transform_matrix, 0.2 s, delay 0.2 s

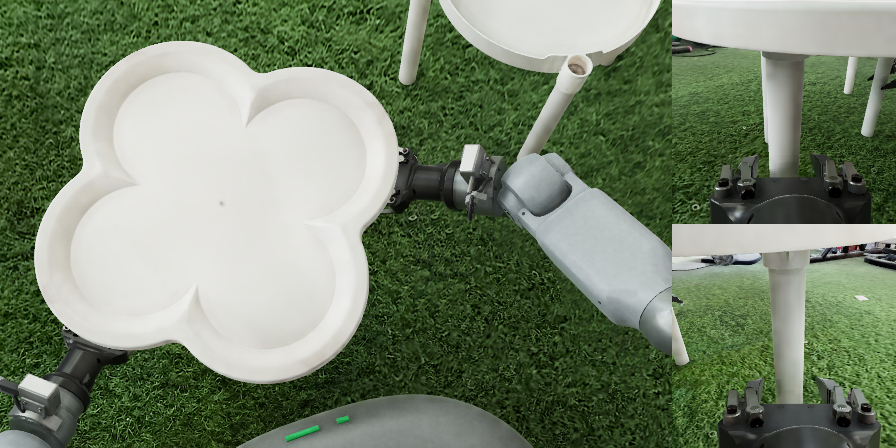R 540 -111 139, 46 79 -41, 86 -51 -2, 59. L 455 213 142, 75 -52 -41, -56 -83 2, 57. Camera 119 8 1248, 30 -8 -95, -26 -96 0
right matrix: 0.225 0.860 0.457 0.540 0.343 -0.509 0.789 -0.111 0.912 -0.021 -0.410 0.139; gripper: 0.059
left matrix: 0.346 -0.563 0.751 0.455 -0.215 -0.826 -0.521 0.213 0.913 0.019 -0.407 0.142; gripper: 0.057

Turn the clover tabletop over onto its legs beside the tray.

right matrix: 0.222 0.865 0.451 0.539 0.337 -0.502 0.796 -0.110 0.915 -0.024 -0.403 0.142; gripper: 0.060
left matrix: 0.345 -0.564 0.750 0.454 -0.215 -0.825 -0.522 0.215 0.914 0.019 -0.406 0.141; gripper: 0.060
